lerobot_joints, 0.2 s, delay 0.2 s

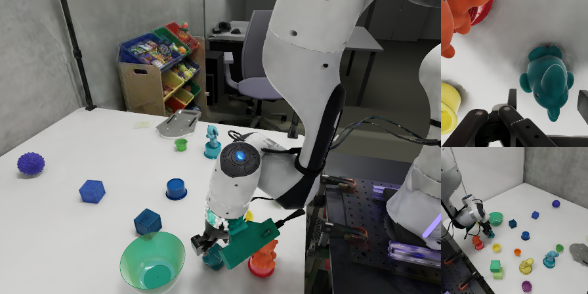R joints 34 39 -19 -134 -46 177 107, 475 131 59, 19 -18 -96, 65 76 -2, 63. Camera 349 561 659, 21 -81 -55, -97 -25 0
{"j1.pos": 33.9, "j2.pos": 39.5, "j3.pos": -18.5, "j4.pos": -133.5, "j5.pos": -46.5, "j6.pos": 177.0, "j7.pos": 106.9, "grip.pos": 71}

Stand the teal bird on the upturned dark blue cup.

{"j1.pos": 34.1, "j2.pos": 40.7, "j3.pos": -18.7, "j4.pos": -132.8, "j5.pos": -47.4, "j6.pos": 178.4, "j7.pos": 108.7, "grip.pos": 4}
